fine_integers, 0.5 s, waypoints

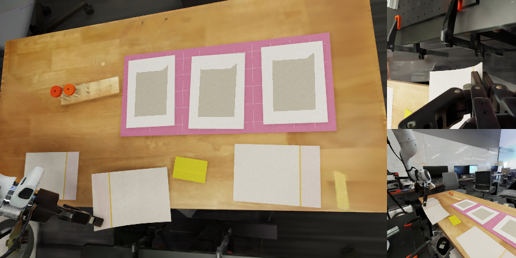R 278 237 75, -34 -66 -67, -5 73 -68, 2. Camera 425 -196 706, 15 26 -95, 2 -96 -26
27794,23691,7516,-1142,-25970,10398,220

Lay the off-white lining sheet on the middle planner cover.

39807,10494,17810,3233,-27047,12864,42
